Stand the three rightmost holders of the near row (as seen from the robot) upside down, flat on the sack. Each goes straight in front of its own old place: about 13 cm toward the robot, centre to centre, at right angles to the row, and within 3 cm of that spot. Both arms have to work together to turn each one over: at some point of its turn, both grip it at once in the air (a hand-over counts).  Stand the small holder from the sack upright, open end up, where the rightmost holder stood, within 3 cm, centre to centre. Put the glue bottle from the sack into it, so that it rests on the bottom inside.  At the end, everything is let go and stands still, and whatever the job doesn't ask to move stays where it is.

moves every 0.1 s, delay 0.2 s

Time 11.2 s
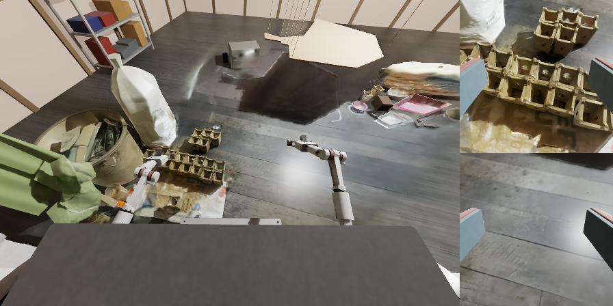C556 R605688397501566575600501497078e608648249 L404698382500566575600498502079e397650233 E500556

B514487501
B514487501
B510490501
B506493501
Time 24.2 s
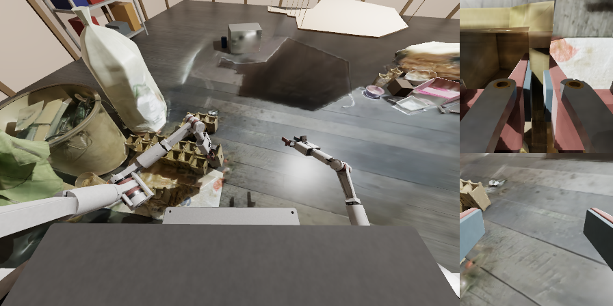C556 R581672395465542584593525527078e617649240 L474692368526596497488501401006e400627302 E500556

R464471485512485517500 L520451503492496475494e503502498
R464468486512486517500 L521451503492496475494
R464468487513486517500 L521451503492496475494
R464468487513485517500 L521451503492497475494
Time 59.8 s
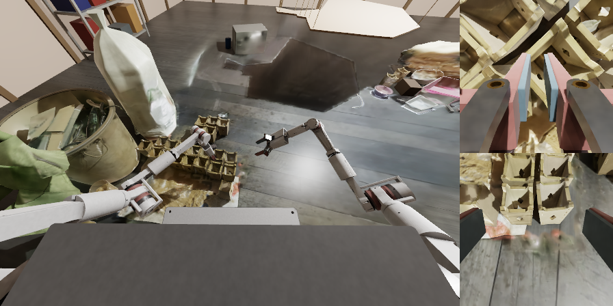C557 R535680374434574511516500599077e621632285 L474712379517598512559500419011e410631297 E500556

B506518498
B506518498
B505518497
B505518497
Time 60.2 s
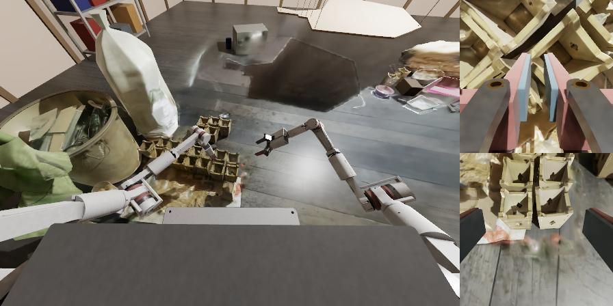C556 R535680381434574511516500599077e620632292 L473712386517598512559500419011e409631303 E500556

B505518498
B506518498
B506518498
B506518498
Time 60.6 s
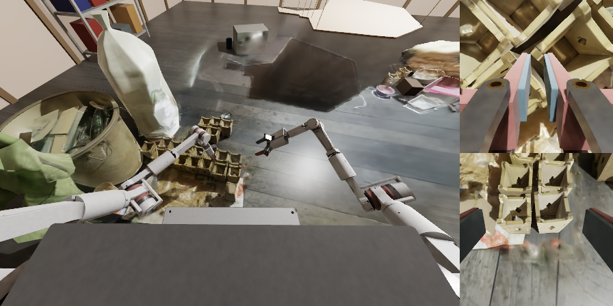C555 R536676376434574510515500599077e623629288 L474709380517598512559500420011e412628297 E500556

B505518498
B505518497
B505518497
B506518498
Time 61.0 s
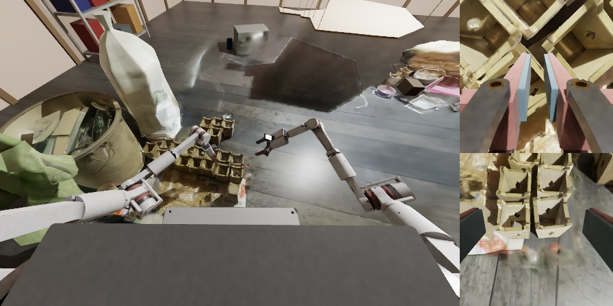C556 R537679379434574510515500599077e624632290 L476712383517598512559500419011e413631300 E500556

B506519498
B506519498
B506519497
B505518497
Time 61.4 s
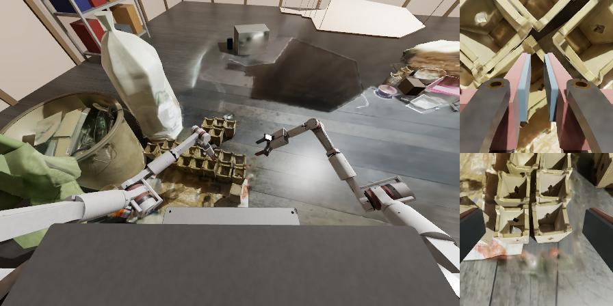C556 R536679376434574511516500599077e622631288 L474711380517598512559500419011e411630298 E500556

B505518498
B504513498
B503508499
hold
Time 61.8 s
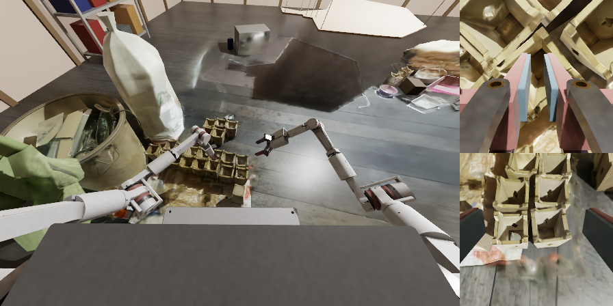C556 R534678377434574511516500599077e620631288 L473711381517598512559500419011e409630299 E500556

hold
hold
hold
L503500497500503501540
L505501494500506501540
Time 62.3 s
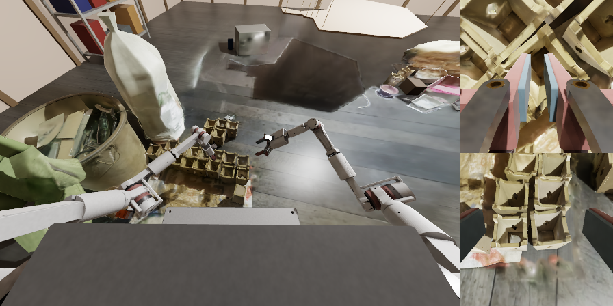C556 R534678377434574511516500599077e620631288 L473711381517598512559500419011e409630299 E500556

L512501488501511500540
L517502482501516501536
L523503475501522502523
L527502471502526502511
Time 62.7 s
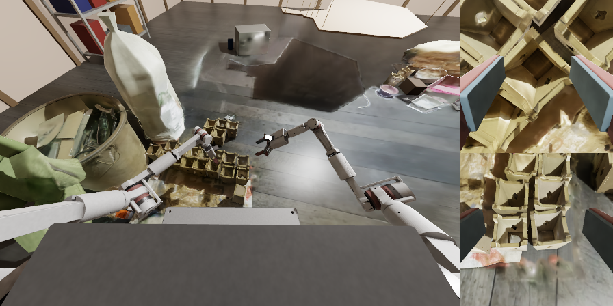C556 R534678377434574511516500599077e620631288 L476711377518598511548501412061e410630298 E500556

L528503470502527502500
L528503470501528502500
L523502475501523501500
L519502480501518501500
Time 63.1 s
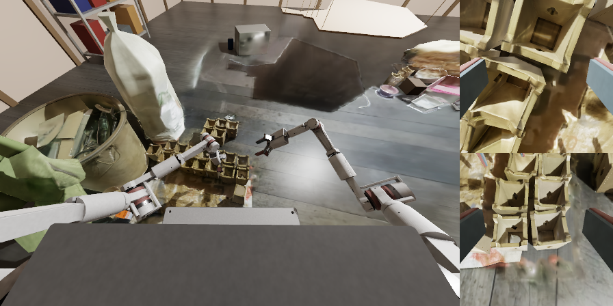C556 R534678377434574511516500599077e620631288 L485712366518598507515504401077e410631298 E500556

L513501487501512501500
L509500492501508500500e509504494
L504501496500504500500e507505494
L503501498
